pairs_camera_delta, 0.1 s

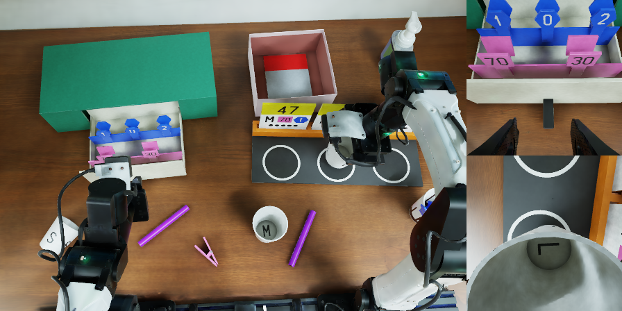R 252 -27 840, -24 31 92, -6 -95 31, 86. L -219 59 798, -10 -45 89, 99 -11 6, 36. Camera 897, 1 -36 -93

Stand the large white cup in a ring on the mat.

R: position x=+1 y=+13 z=+15 rotation rx=-2.9 ry=-1.5 rz=+0.0 grip=-5 | L: position x=+0 y=+0 z=+0 rotation rx=-0.1 ry=+0.0 rz=+0.0 grip=+1
